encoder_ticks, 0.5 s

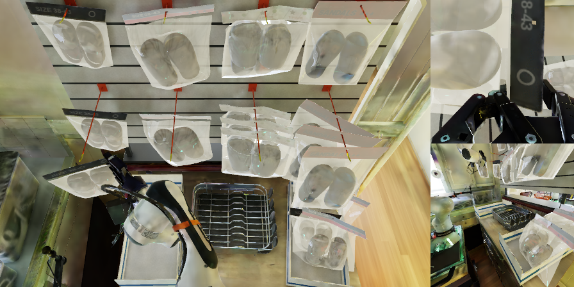R joints 66 -21 -25 -109 135 174 -52, 536 352 652, 69 72 8, -2 -9 100, 45. Camera -16 2 1504, 59 2 -80, 3 -100 0
2795,1807,1765,806,3589,4030,1452,45

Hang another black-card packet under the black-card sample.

2821,1827,1747,834,3554,4053,1498,4
